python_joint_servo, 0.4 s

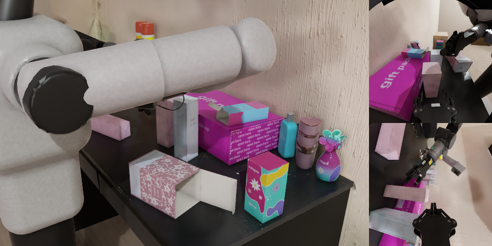R joints 96 10 -118 -113 29 49 -31, 419 196 219, 70 69 -20, 14 14 98, 0. L joints -84 74 113 -76 -66 -17 -63, 434 282 109, 22 -83 -51, -97 -25 0, 70. Camera -118 -704 559, 51 76 -41, 83 -56 0
right.servo_j([1.668, 0.183, -2.067, -1.964, 0.501, 0.847, -0.536])
right.gripper.move(0.000)
left.servo_j([-1.464, 1.284, 1.969, -1.328, -1.147, -0.301, -1.101])
left.gripper.move(0.070)

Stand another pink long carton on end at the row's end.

left.servo_j([-1.467, 1.291, 1.966, -1.329, -1.147, -0.299, -1.104])
